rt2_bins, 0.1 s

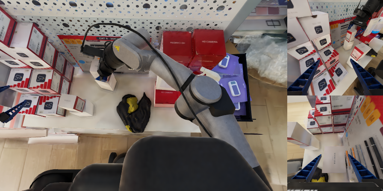R 448 235 204, 5 61 -79, 100 -8 0, 90. L 291 534 271, 75 -52 -42, -57 -82 0, 98. Camera 145 21 838, 28 1 -96, 4 -100 0

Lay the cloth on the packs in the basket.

0 128 127 129 128 128 128 24 128 128 128 128 128 128 6
